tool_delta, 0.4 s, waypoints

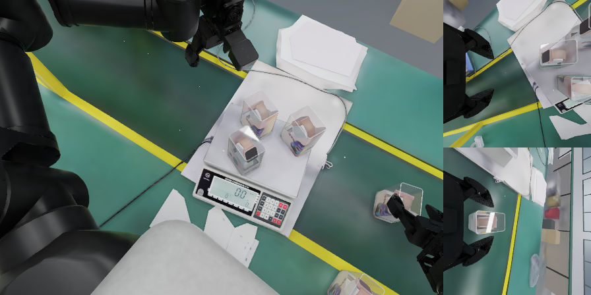R 530 765 138, 27 65 71, 94 0 -35, 83. L -31 611 496, -12 98 18, -86 -1 -52, 84. Camera 884, 0 93 36, 100 0 0

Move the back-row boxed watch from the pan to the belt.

R516501478500500500499 L500500500500500500499
